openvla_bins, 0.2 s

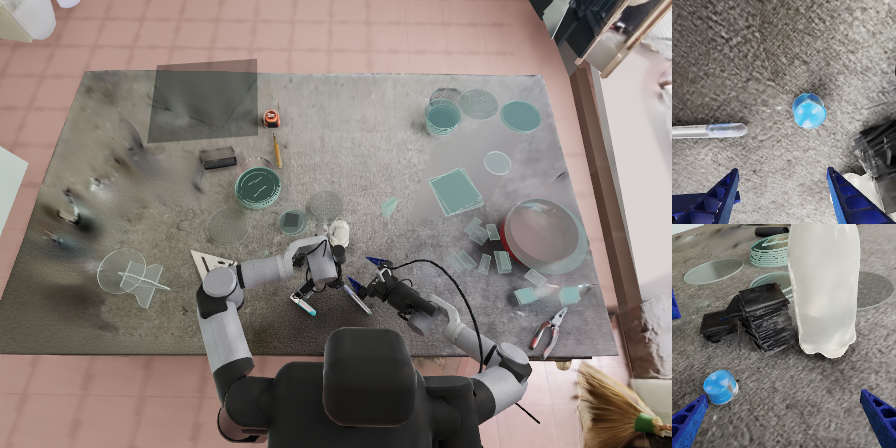R 82 157 1276, -73 -47 50, 67 -62 40, 102. L -21 178 1232, 4 33 94, -67 -69 27, 61. Camera 1325, 0 -38 -93

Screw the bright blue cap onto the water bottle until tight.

127 115 130 136 123 129 254 126 126 135 126 123 118 153
